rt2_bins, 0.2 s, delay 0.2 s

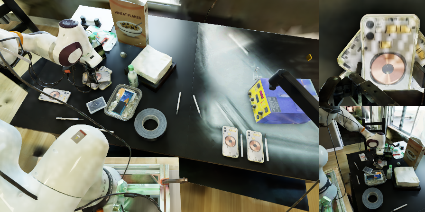R 555 133 21, 0 -1 -100, 99 14 0, 76. Camera -10 -188 809, 44 -3 -90, 0 -100 4

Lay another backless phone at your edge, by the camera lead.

0 128 128 145 128 128 127 153
